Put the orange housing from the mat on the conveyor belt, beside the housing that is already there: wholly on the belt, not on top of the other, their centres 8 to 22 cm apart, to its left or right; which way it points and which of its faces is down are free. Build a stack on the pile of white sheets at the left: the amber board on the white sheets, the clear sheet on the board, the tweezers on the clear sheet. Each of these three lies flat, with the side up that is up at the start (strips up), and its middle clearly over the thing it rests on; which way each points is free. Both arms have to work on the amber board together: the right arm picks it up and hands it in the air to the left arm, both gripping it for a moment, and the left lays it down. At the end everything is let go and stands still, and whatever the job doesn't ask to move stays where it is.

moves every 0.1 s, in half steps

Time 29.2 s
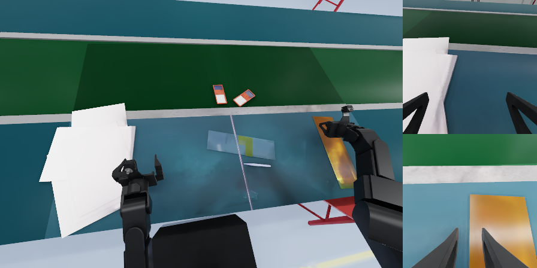C564 R663652343501573569600494505031e643607236 L461643292485537592598498517099e470640172

R501546490498502502500
R504562484494504501500
R500556486492502501500
R494546489494500501500
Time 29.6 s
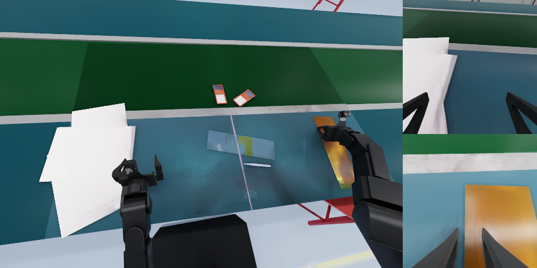C564 R665659341502573568600495503031e643607236 L461643292485537592598498517099e470640172

R498528490
R502522484
R507524477
R512526471
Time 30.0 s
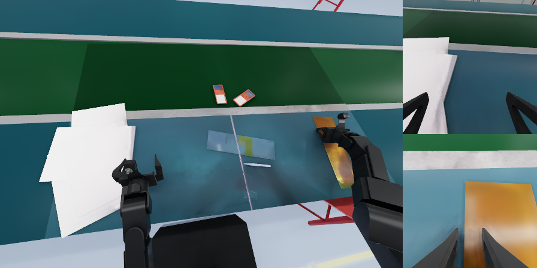C564 R666660341501572570600495504031e643607235 L461643292485537592598498517099e470640172

R520528462494500499500
R525530455492502499500
R532530448490502499500
R535530444490502499500
